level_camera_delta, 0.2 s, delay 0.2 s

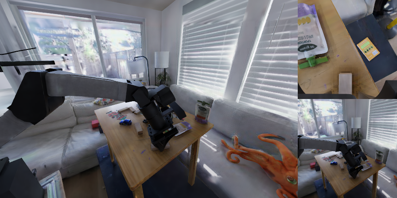R 33 336 325, 46 89 7, 15 0 -99, 52. Camera 355, -1 38 93, 100 3 0

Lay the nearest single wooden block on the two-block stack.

R502496500500500499500
